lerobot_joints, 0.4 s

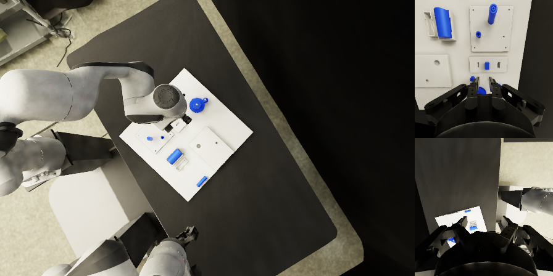R joints 1 -40 0 -153 1 113 45, 337 -241 315, 1 1 -100, -100 0 -1, 85. L joints 5 23 -19 -127 14 150 96, 536 113 65, 2 0 -100, -25 97 -1, 25. Camera 546 -74 1176, 3 4 -100, 85 -52 0
{"right_j1.pos": 0.9, "right_j2.pos": -40.2, "right_j3.pos": 0.3, "right_j4.pos": -152.9, "right_j5.pos": 0.7, "right_j6.pos": 113.4, "right_j7.pos": 45.5, "right_grip.pos": 100, "left_j1.pos": 5.1, "left_j2.pos": 23.1, "left_j3.pos": -18.7, "left_j4.pos": -127.3, "left_j5.pos": 14.3, "left_j6.pos": 149.6, "left_j7.pos": 96.1, "left_grip.pos": 30}

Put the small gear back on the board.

{"right_j1.pos": 0.9, "right_j2.pos": -40.2, "right_j3.pos": 0.3, "right_j4.pos": -152.9, "right_j5.pos": 0.7, "right_j6.pos": 113.4, "right_j7.pos": 45.5, "right_grip.pos": 100, "left_j1.pos": 4.0, "left_j2.pos": 30.8, "left_j3.pos": -17.5, "left_j4.pos": -113.5, "left_j5.pos": 14.7, "left_j6.pos": 142.5, "left_j7.pos": 97.3, "left_grip.pos": 36}
